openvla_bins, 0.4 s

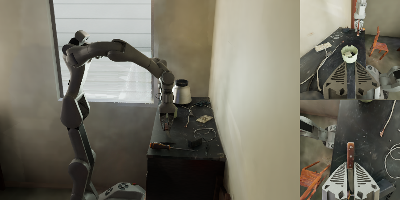R 104 176 1720, 0 94 34, 100 -3 7, 27. L 134 0 2110, 10 86 -50, -99 4 -12, 32. Camera 814, 0 -94 -34

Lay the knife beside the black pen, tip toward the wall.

127 131 122 128 73 108 26 128 128 128 128 128 128 69
